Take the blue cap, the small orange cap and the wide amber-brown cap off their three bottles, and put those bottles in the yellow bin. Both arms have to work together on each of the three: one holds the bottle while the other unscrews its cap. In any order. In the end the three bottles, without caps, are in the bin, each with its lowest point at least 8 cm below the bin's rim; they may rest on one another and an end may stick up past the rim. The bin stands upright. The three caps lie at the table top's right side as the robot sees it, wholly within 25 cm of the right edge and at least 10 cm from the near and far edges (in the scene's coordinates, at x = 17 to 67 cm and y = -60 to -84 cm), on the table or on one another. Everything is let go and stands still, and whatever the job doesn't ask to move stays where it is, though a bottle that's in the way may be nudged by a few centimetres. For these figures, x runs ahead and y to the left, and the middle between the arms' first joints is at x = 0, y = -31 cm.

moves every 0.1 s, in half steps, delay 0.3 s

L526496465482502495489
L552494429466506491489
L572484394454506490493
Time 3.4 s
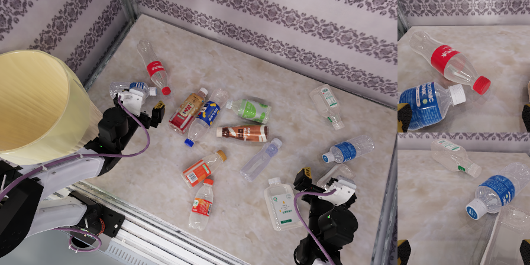C572 R595672274543536583589497455093 L460667335531531590594506465093

L575468386449504489500
L564478376440498498500
L550496365432496508500
L543504350426496521500
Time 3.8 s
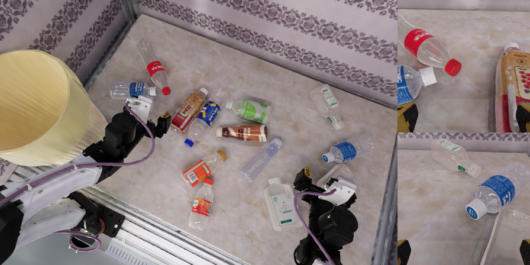C572 R595672274543536583589497455093 L470667324540543581590497457083

L539502341427494528500
L535500336429492538500
L532510335429490547500
L523518333430484555500
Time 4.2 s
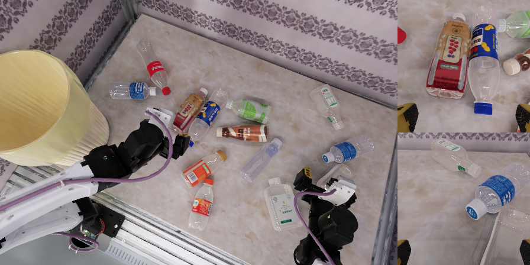C572 R595672274543536583589497455093 L486662302546565561587483453082

L520518332434482558500
L519530328436476559500
L516542332439472560500
L494570376454472551500
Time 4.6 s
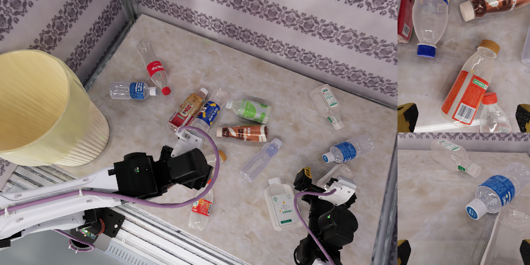C572 R595672274543536583589497455093 L502662274532589532589484456082

L474588420469476540500
L459564461482480528500
L463536481489486520500
L478514490494490511500
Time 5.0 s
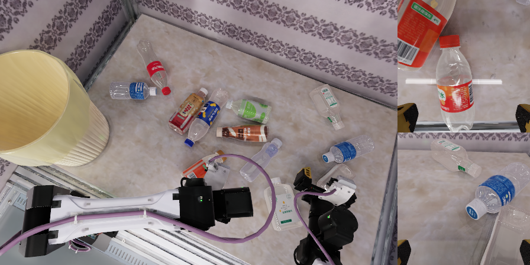C572 R595672274543536583589497455093 L510670254514598513593492464082

L480510494496494511500
L481510495498496510500
L481510495498496510500
L481508495499498512500
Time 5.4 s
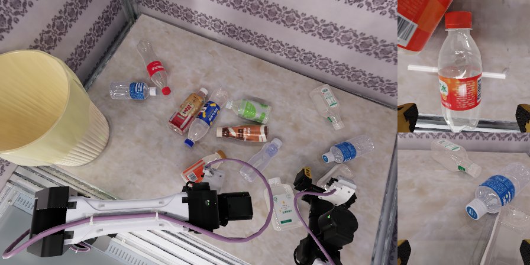C572 R595672274543536583589497455093 L508675251507599508595495470082

L481508497498498510500
L483506496500500509500
L487502499499500507500
L491500500
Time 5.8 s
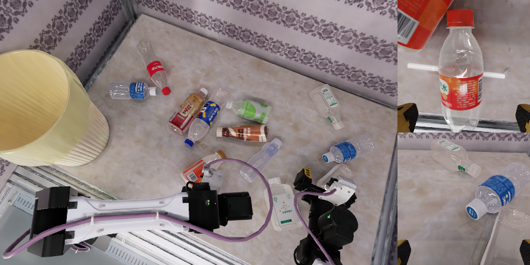C572 R595672274543536583589497455093 L507675251506600508596496472082

L495500498
hold
hold
L503496501
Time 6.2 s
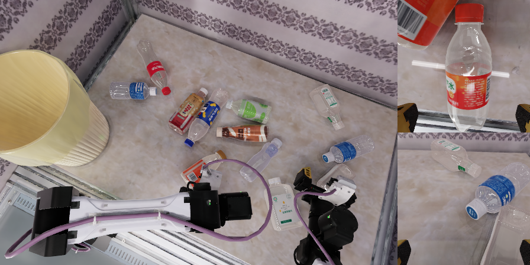C572 R595672274543536583589497455093 L505676251502600507596500472082

L504496500
L504496500
L504496500
L504496500
L504496500
L504498500
L502510479505502496500
L500524461511502495500
L500542465511500495500
L503554486510498493500
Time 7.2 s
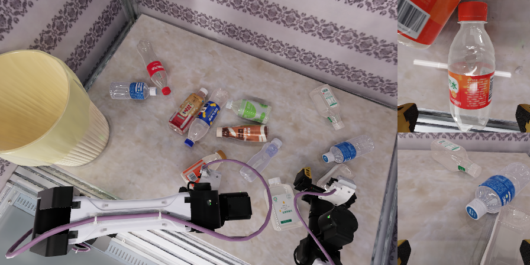C572 R595672274543536583589497455093 L504676250501600507596501472082

L510556513509494492500
L515558524509494492500
L518562525509496492500
L514566527509496492500
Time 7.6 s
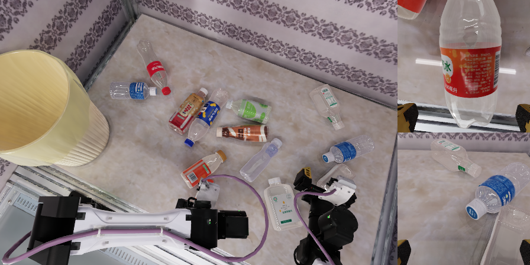C572 R595672274543536583589497455093 L503682243500600507595502469082

L512548527509496492500
L513528525509496492500
L515514524509498492500
L510510524510498493500
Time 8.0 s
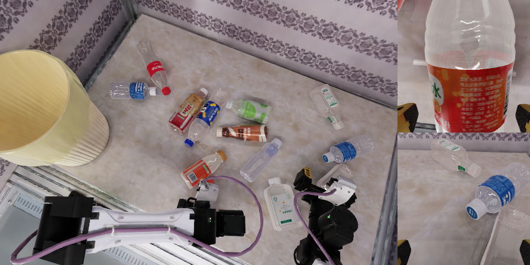C572 R595672274543536583589497455093 L503690243500600507595502470082

L506510524509498496500
L503510523509498496500
L502510519507498497500
L499508513
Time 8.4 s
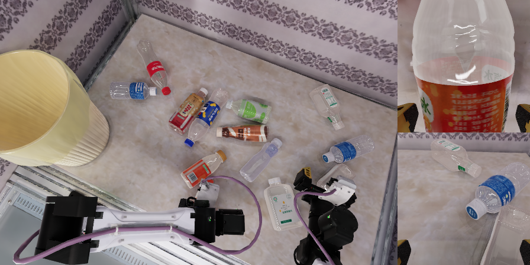C572 R595672274543536583589497455093 L504692244503600508595500470082

L502502505
hold
hold
hold
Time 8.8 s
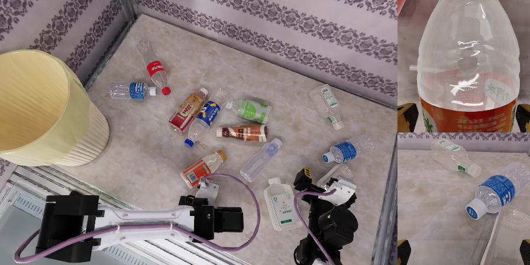C572 R595672274543536583589497455093 L505693246504599511596500471082

hold
L497500499501500502460
L499500498500500500460
L499500498500500500460
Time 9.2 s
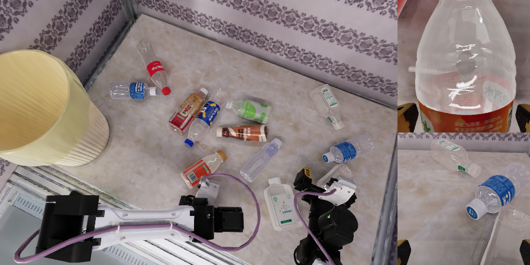C572 R595672274543536583589497455093 L505693246504599512596499471082

L499500498498500501460
L497500499499500503460
L497500499499500503460
L499470498
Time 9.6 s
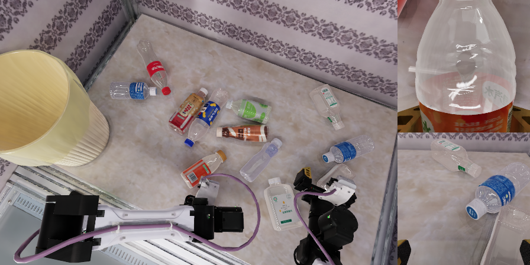C572 R595672274543536583589497455093 L505693246504599512596499471054

L499440498
R467476499502490530486 L500388500
R434452498504482559486 L500346500499502498490
R409426501502476584492 L495342528498530490490
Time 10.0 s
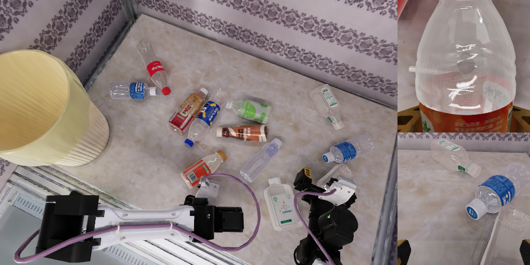C572 R595672274543536583589497455093 L505692246504599512596500471054

R398414506502476600500 L483354556495556483490
R390438498489476610500 L476394580498582477490
R381462487474474616500 L486428583502600471490
R378466481466476617500 L498454571509612466490
